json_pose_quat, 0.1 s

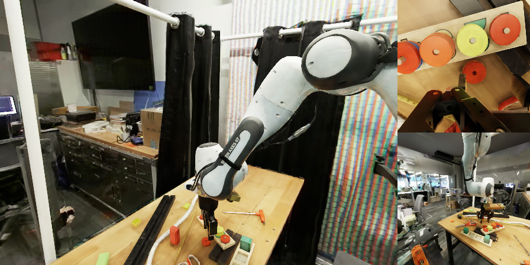R 562 32 59, -4 1 -100, -87 50 4, 55. Camera 136 468 606, 71 -65 -25, -68 -74 -1
{"arm": {"position": [0.562, 0.032, 0.059], "rotation": [0.016, 0.501, -0.865, -0.013], "gripper": 0.055}}

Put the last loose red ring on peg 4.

{"arm": {"position": [0.575, 0.032, 0.041], "rotation": [0.002, 0.502, -0.865, 0.001]}}
